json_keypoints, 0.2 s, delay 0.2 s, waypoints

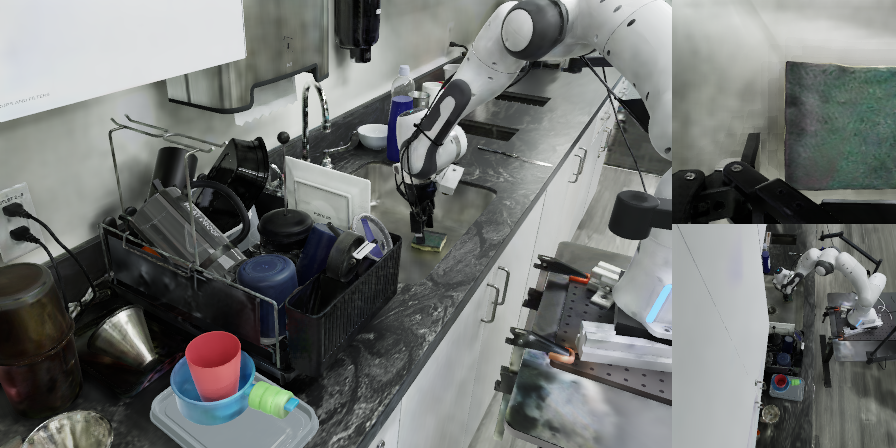R 514 -338 24, -19 -3 -98, -7 100 -1, 84. Camera 159 918 776, 39 -78 -49, -89 -45 1
{"arm": {"points": [537.0, -335.0, 141.6, 518.2, -389.7, 24.4, 510.5, -286.4, 23.2]}}

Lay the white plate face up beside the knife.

{"arm": {"points": [519.3, -319.0, 282.1, 502.1, -362.9, 160.2, 499.5, -259.6, 167.4]}}
